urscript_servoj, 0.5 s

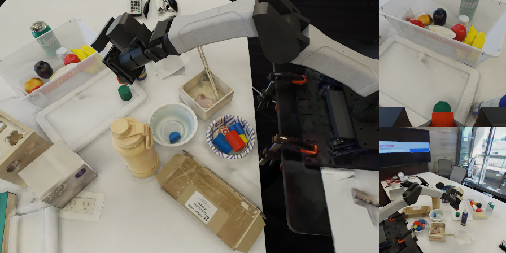R joints -9 161 133 -15 5 4, 650 -118 123, 70 -21 -68, -27 -96 2, 26. Camera 424 341 723, 3 -45 -89, -100 -7 0
servoj([-0.1594, 2.8046, 2.3142, -0.2618, 0.0948, 0.0667])
rq_move(165)

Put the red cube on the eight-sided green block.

servoj([-0.1660, 2.8910, 2.3626, -0.1771, 0.0730, 0.0527])
rq_move(204)
